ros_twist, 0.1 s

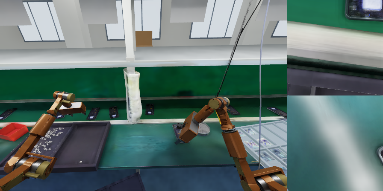R 676 -192 128, 20 37 -91, 88 -47 0, 84. L 919 507 110, 50 8 -86, 15 -99 -1, 84. Base. Camera 202 2 660, 88 1 -48, 0 -100 -2

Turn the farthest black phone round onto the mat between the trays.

right_twist: {linear: {x: 0.000, y: 0.000, z: 0.000}, angular: {x: 0.00, y: 0.00, z: 0.00}}
right_gripper: {position: 0.083}
left_twist: {linear: {x: 0.000, y: 0.000, z: 0.000}, angular: {x: 0.00, y: 0.00, z: 0.00}}
left_gripper: {position: 0.084}
cmd_vel: {linear: {x: 0.048, y: -0.015}, angular: {z: 0.00}}
